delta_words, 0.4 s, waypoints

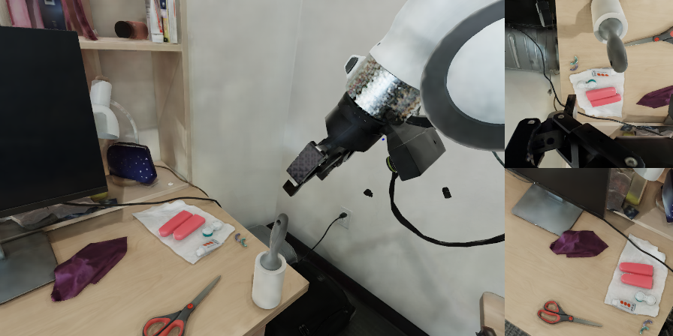R 103 221 399, -34 89 29, -70 -3 -71, 88. Camera 527, 3 44 90, 100 -7 0

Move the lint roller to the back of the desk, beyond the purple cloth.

R left 1 down 28 near 19 tipaway 7 ccw 2 tipleft 4
